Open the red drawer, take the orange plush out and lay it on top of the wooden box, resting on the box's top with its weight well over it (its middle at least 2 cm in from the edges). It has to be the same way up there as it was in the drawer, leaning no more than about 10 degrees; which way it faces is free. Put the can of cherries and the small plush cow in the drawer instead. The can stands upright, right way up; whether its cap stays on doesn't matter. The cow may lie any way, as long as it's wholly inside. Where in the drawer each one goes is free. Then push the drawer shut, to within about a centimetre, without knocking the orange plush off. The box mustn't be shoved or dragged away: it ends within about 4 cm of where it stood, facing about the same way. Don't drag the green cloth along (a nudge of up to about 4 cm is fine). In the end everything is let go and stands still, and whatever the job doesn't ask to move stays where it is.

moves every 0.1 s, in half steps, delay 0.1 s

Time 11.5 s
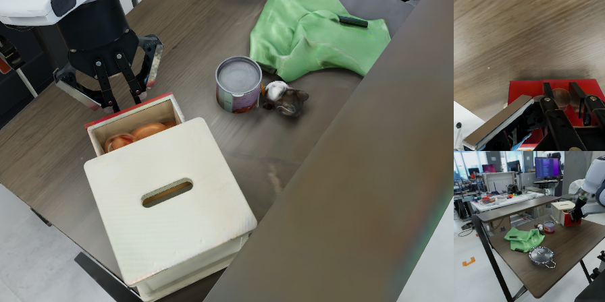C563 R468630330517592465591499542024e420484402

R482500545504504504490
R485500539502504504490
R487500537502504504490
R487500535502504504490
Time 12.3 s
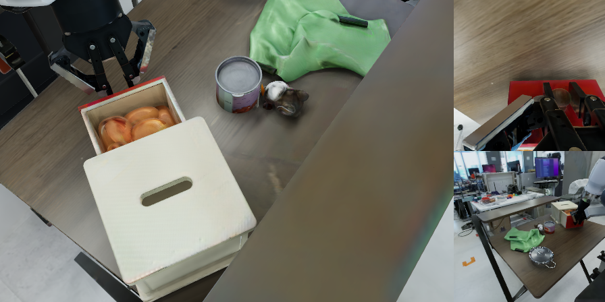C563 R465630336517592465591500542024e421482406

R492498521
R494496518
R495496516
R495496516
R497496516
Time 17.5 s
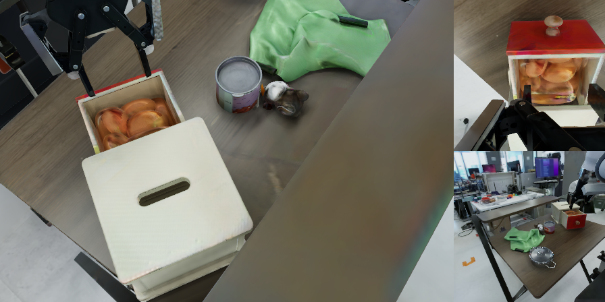C563 R469609327515593465592500540064e411469408

R505510494
R504508496
R504506496
R502504496
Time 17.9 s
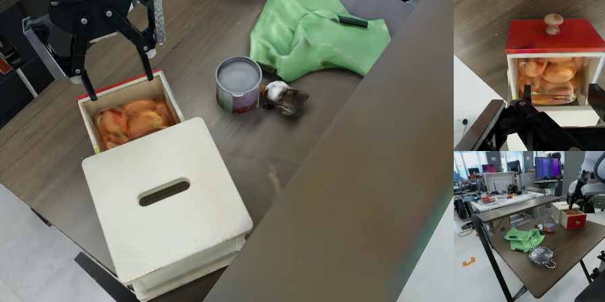C563 R469610327514593466592500540064e411470407

hold
hold
hold
hold
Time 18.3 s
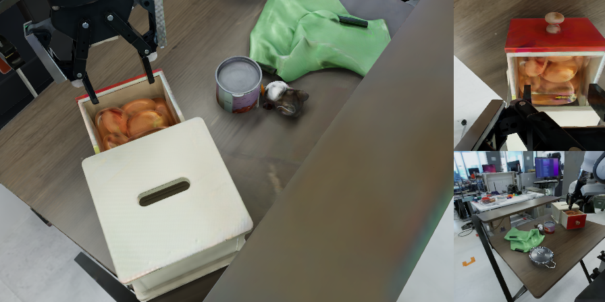C563 R470610326514593467591500541064e411471406

hold
R503524494
R505544488502500500500
R505550486
R508554483
R510548481
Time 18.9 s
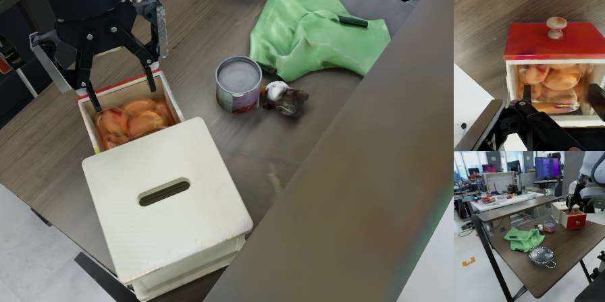C563 R470615326513594468591501540064e412473404

R512540481
R512532483
R511524485
R511520485
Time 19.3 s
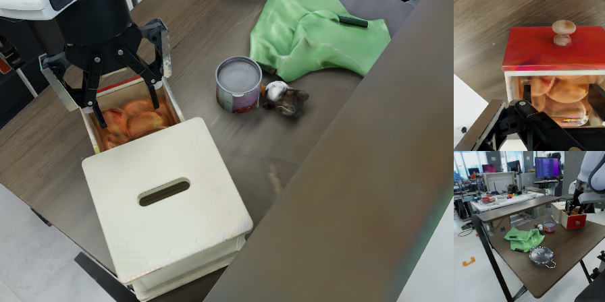C563 R470621324512594469592501540064e414478401

R511516487
R511516487
R511518487
R511514489
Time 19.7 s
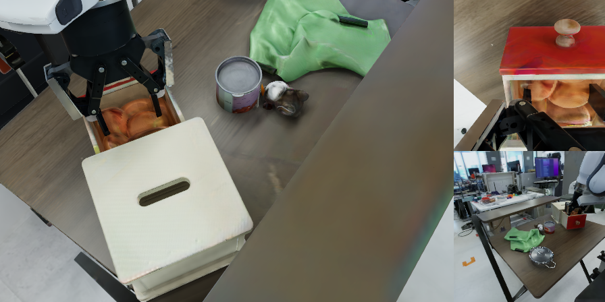C563 R470624323512594469592502540064e415481400

R511510491496500496500
R509506493
R509502493496500496500
R506500495496500496500
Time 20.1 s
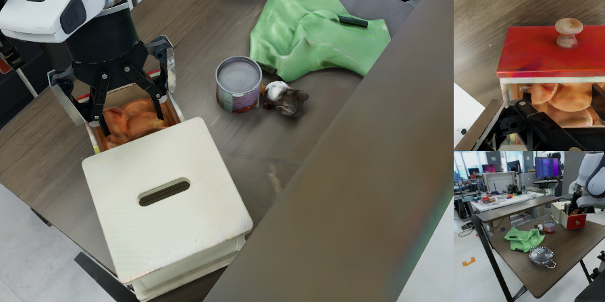C563 R471626322512594469592502540064e416482399

R506498497
R504498496
hold
hold
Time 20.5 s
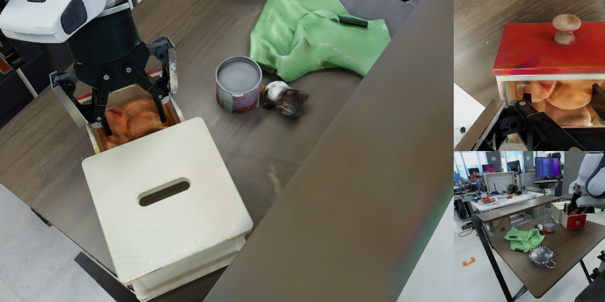C563 R472625322513594468592501540064e416483399

hold
hold
hold
hold
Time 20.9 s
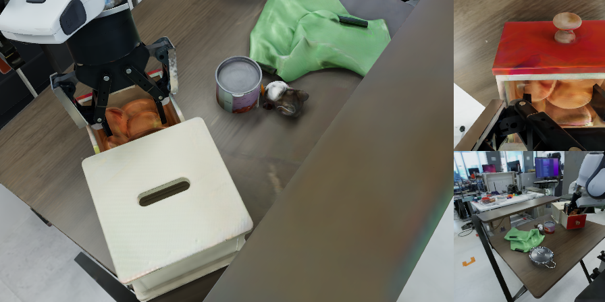C563 R472626321514594467592500540064e416483399

hold
R500500504500500500460
R500500504500500500460
R500500504500500500460
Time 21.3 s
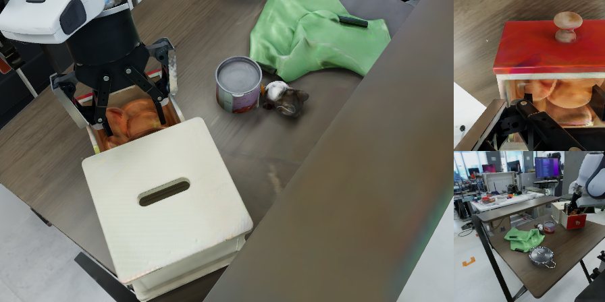C563 R472625321514593467592501540058e416483399

R498500504500500500460
R498500504502500500460
R498500502502500500460
R498500502502500500460
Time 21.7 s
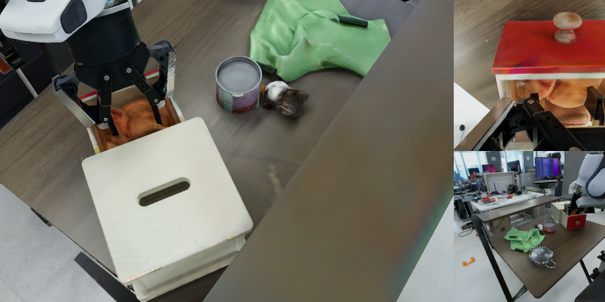C563 R472625321514593467591501540050e417483399

R498500502502500500460
hold
hold
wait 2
R503490492510500503490
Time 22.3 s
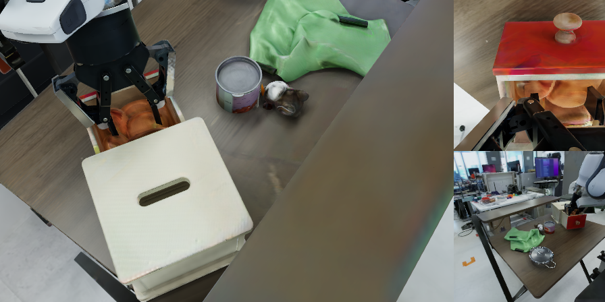C563 R472626321514593467592500540050e416483399

R505482484517500508490
R508478481523498512490
R508476479527498514490
R510478481527498514490
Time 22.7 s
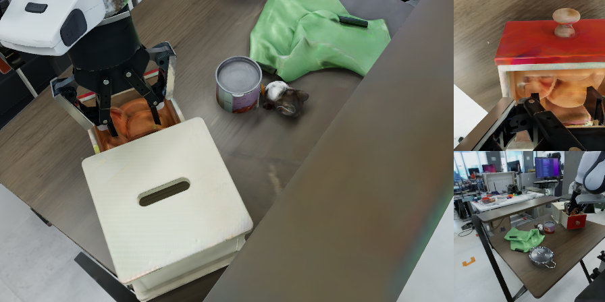C563 R471624321511596475592500540049e412482395

R512484483527498512490
R511488485529498513490
R513494485529498513490
R514500483529500513490
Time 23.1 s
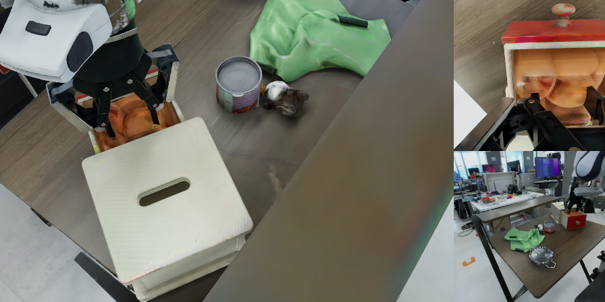C563 R471621320504599490592500540049e407482392

R514506483529500513490
R515510483529500513490
R515510483529498513490
R515512483529498513490
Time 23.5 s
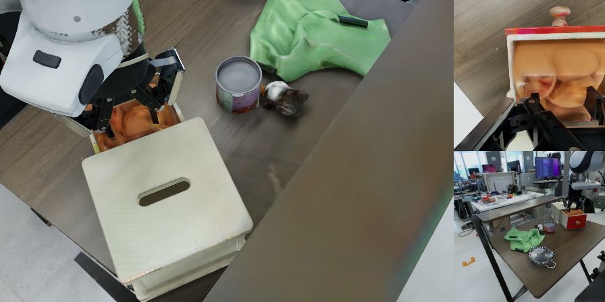C563 R471619320498600504592500540049e407486389

R513512485529500513490
R511512491529500513490
R508510499529500513490
R508512499521500508490
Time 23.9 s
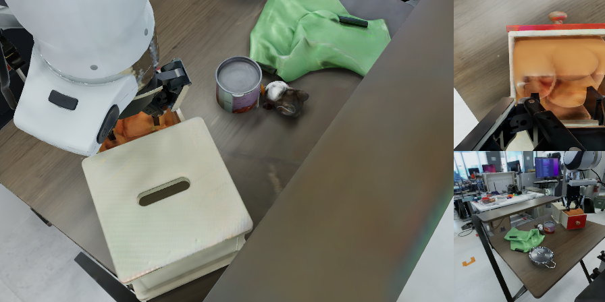C563 R471619319491598518591501540049e408494385

R508512497514500505490
R508512495508500503490
R506510495
R506508495
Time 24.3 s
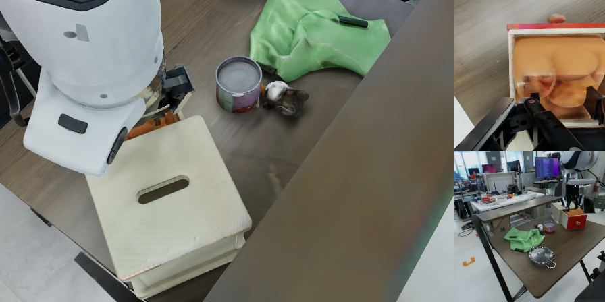C563 R472619320489596525591500541049e409499384

R506508495
R506506495
R506506495
R504504496
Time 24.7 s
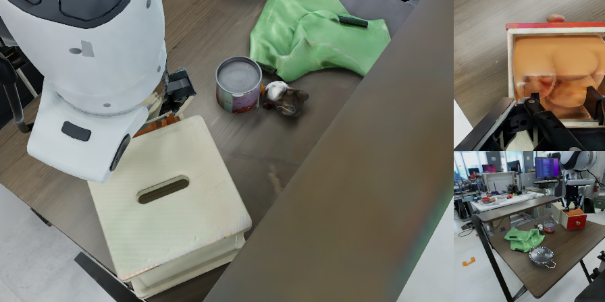C563 R472620319489596526591499540049e409501383

hold
hold
hold
hold
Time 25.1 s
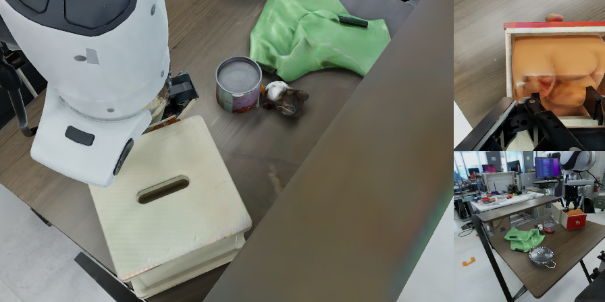C563 R473620319489596526591499540048e410502383

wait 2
R496500500498500502516
R496500500498502502516
R496500500498502500516
R496500500498502500510
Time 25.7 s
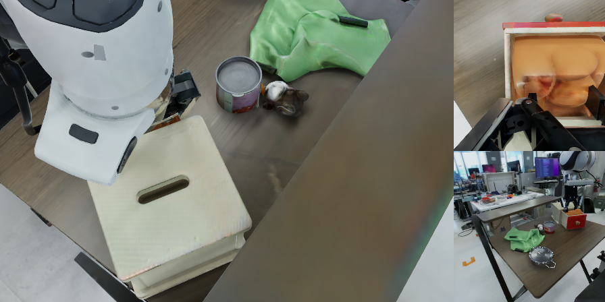C563 R473621319488596526591500541058e410502383

hold
hold
hold
hold
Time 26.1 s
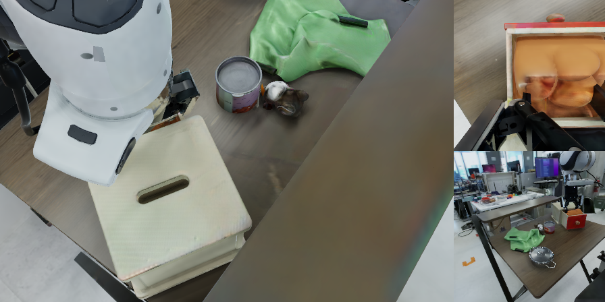C563 R472621319488596526591500541064e410502383

R500496500
R500494500
R498494502
R498494502
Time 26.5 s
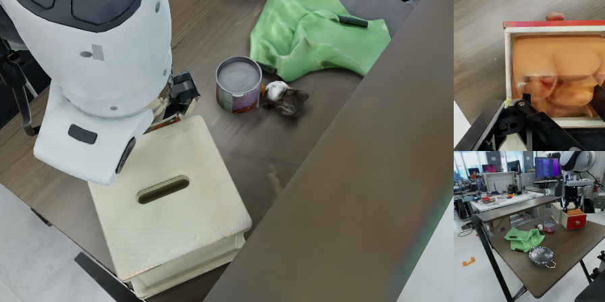C563 R473621319489596525591500541064e410502383

R495494506496500498500
R495492510490500495500
R493494511485500493500
R491492513483500492500
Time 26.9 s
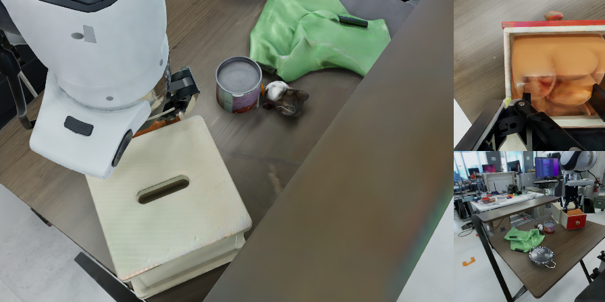C563 R473621319491597522592500540064e409499384

R489492513477500492500
R487492511471498489500
R487494509467498489500
R487496509465496491500
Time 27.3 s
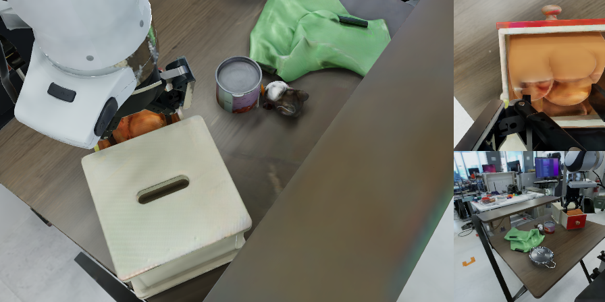C563 R474620319498599510592497538064e408490387

R489498511463496491500
R491500513463496491500
R495500510463496491500
R500500502463494491500
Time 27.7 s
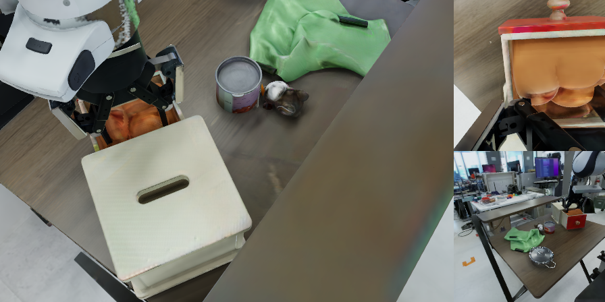C563 R472621319506599491593498538064e407483391

R502498502474494496500
R504498502486494499500
R504496502494494501500
R506496499496494502500
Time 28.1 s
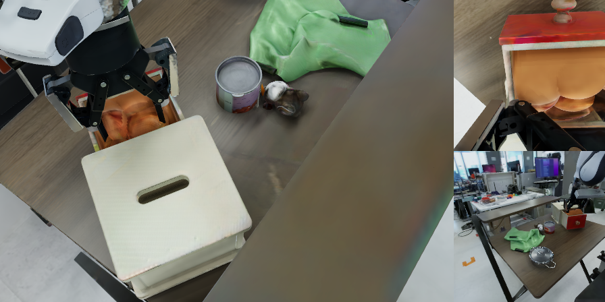C563 R472621319510597479593498538064e409481395

R508496499498494504500
R508498499498494504500
R508500499
R508502499
